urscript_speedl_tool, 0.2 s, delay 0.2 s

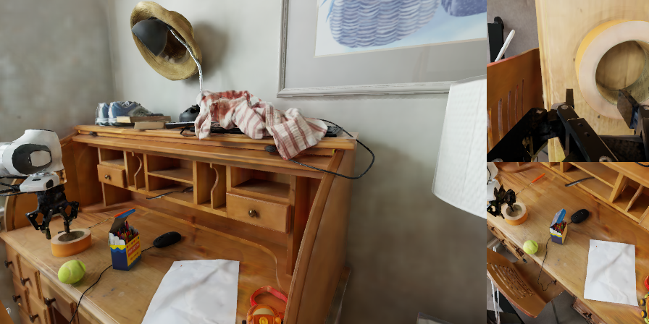R -625 396 747, 2 100 -1, 57 0 82, 50. Camera 478, 0 20 98, 100 0 0

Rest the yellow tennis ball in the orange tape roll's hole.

speedl(in_tool([-0.201, -0.041, -0.015, 0.04, -0.04, 0.00]), a=5)
rq_move(1)
